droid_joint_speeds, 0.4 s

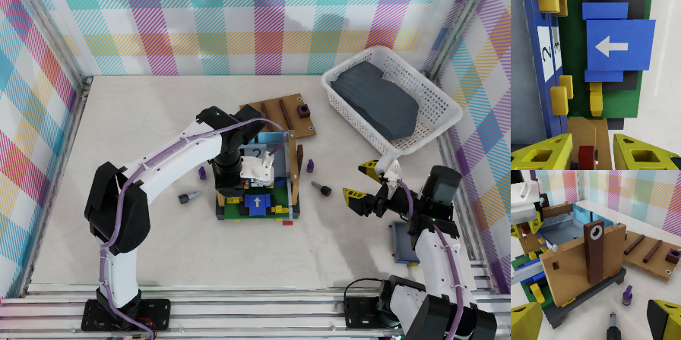R joints -18 55 23 -1 -69 -31, 259 -228 190, 59 78 -21, 80 -60 0, 68. L joints -41 111 97 -74 3 49, 280 52 130, -1 -7 -100, -100 0 1, 27. Camera -159 -6 967, 50 1 -87, -1 -100 -1

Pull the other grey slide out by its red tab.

[0.00, 0.00, 0.00, 0.00, 0.00, 0.00, 0.26, -0.12, -0.19, -0.30, 0.11, 0.00, -0.12, 0.70]
